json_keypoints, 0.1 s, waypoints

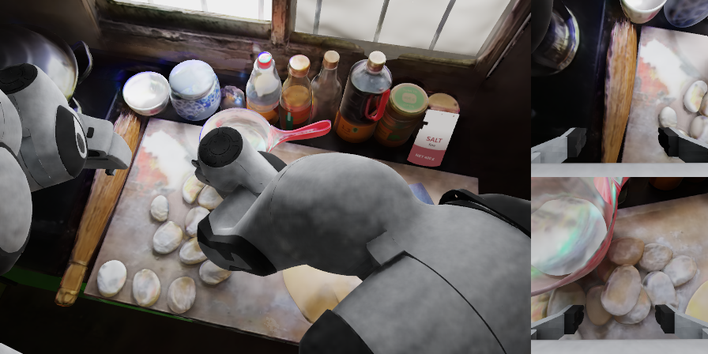R 430 132 76, 16 -8 -98, -26 -97 3, 78. L 401 455 132, 0 0 -100, 17 -99 0, 78. Camera 85 23 889, 44 9 -89, 20 -98 0
{"right": {"points": [410.7, 141.5, 193.8, 442.5, 179.5, 74.1, 417.6, 85.3, 77.3]}, "left": {"points": [400.5, 455.6, 252.2, 409.2, 407.0, 132.4, 392.4, 503.5, 132.0]}}

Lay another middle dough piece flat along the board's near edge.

{"right": {"points": [411.5, 140.1, 185.8, 442.7, 177.8, 65.8, 418.2, 83.0, 69.6]}, "left": {"points": [401.6, 455.3, 252.3, 409.7, 406.6, 132.5, 393.5, 503.2, 132.2]}}
